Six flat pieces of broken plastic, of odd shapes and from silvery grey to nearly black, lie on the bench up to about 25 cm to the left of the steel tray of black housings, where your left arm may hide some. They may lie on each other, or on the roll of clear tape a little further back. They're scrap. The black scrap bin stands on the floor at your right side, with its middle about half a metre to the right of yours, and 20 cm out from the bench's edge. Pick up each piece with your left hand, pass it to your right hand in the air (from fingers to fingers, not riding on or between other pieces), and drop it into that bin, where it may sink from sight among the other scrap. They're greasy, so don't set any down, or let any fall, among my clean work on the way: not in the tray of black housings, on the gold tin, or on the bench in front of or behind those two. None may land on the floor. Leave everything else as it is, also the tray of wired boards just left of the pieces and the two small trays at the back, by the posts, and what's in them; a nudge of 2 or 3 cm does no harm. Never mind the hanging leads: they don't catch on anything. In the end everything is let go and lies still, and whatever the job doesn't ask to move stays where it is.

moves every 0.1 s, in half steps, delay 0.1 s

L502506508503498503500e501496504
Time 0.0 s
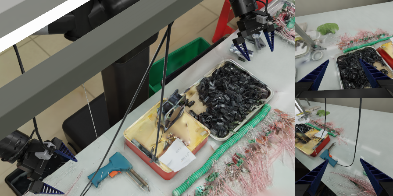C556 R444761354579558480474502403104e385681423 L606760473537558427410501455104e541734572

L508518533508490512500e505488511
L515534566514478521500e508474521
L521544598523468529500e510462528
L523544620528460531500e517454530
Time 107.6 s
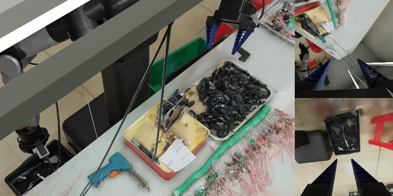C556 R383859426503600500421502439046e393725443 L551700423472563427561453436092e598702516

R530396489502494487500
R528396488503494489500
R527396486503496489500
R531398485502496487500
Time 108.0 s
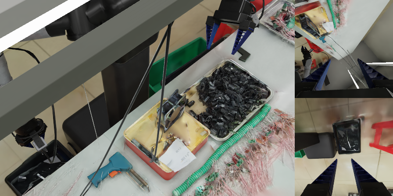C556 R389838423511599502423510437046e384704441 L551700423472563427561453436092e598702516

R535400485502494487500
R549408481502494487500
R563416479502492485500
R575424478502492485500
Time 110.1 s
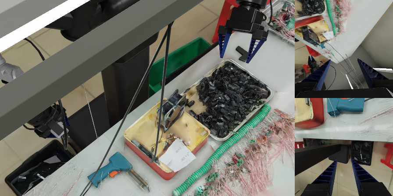C556 R427792410540591509437535431046e383673436 L566713425479567428566455439092e595710524

L611624559522480496500e473544571
L612638582525480495500e466538577
L606648604530480495500e460534583
L595652630534480496500e455526582
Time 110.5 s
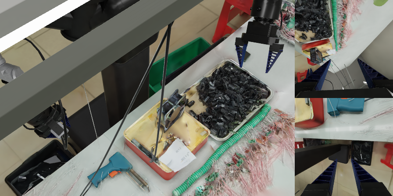C556 R427792410540591509437535431046e383673436 L589740439492578438572461442092e589719539

L582650651538482495500e452518583
L566644668541486496500e449508582
L549632679541490498500e448500578
L534614686541492498500e448494572
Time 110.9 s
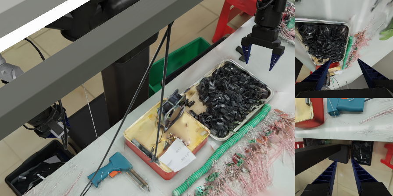C556 R427792410540591509437535431046e383673436 L605771471500592461576475440092e579723556

L519596684539494499500e448488565
L506576674536496502500e454484557
L498558655532496503500e462482547
L496540628526498503500e469482536
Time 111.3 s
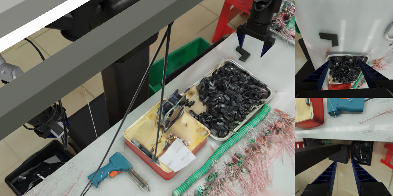C556 R427792410540591509437535431046e383673436 L608790507501599488578491438092e569721569

L493526596520500503500e478486525
L496512557513498500500e488492514
L500502521e495496506
L503498503
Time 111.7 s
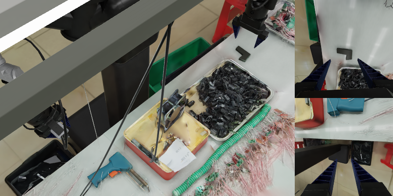C556 R427792410540591509437535431046e383673436 L606795524500600500578500438092e565718573

hold
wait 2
L504522499
L503544497
L496554495
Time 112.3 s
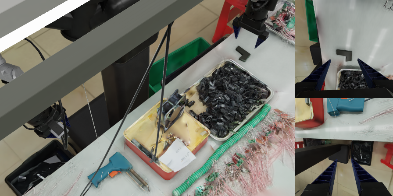C556 R427792410540591509437535431046e383673436 L607798524501600501578500438092e565719573

L496554495
L497542497
L498530499
L502520499
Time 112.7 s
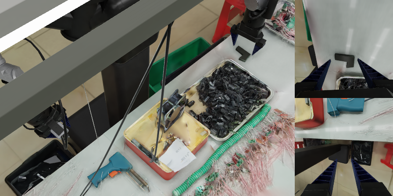C556 R427792410540591509437535431046e383673436 L607807524500600501579500438092e564723571

L499514498
L499508498498500501460
L499504498498500501460
L500502500500500500460
